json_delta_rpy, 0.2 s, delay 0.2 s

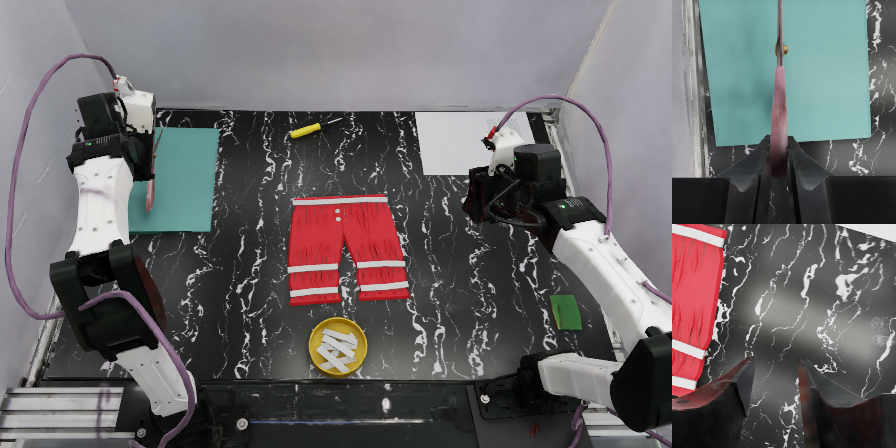R 330 -241 174, 73 22 -64, 24 -97 -6, 34. L 459 398 186, 70 4 -72, -12 -98 -17, 9. Camera -171 92 945, 52 -7 -85, -10 -100 2

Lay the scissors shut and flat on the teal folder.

{"right": {"position": {"x": 0.3, "y": 0.2, "z": 0.1}, "rotation": {"roll": 0.2, "pitch": -0.1, "yaw": -0.2}}, "left": {"position": {"x": 0.1, "y": -0.6, "z": 0.1}, "rotation": {"roll": 0.0, "pitch": 0.0, "yaw": 0.1}, "grip": 0.00}}
